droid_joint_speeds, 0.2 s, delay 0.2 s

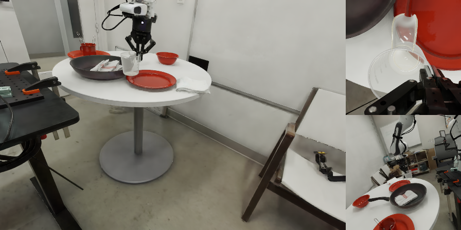R joints 14 29 -32 -122 27 141 94, 524 -175 137, -5 5 -100, 74 -66 -7, 4. Camera 15 -763 336, 69 50 -52, 64 -76 11

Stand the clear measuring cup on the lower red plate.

[-0.08, 0.24, 0.05, 0.44, 0.00, -0.21, 0.07, 1.00]
